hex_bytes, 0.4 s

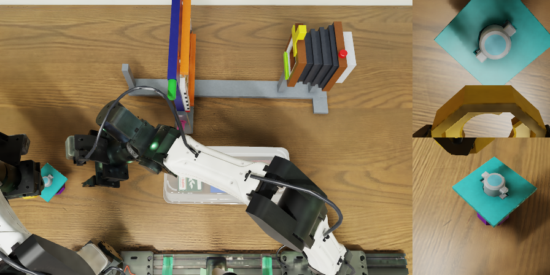R -257 740 187, -82 55 -16, -18 2 98, 73. L -382 743 143, -4 100 4, 99 3 16, 49. Camera 890, 1 94 33, 100 -1 0

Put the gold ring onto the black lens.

80A8128BE80F7F67EA38885A7F78907FD8047ED999
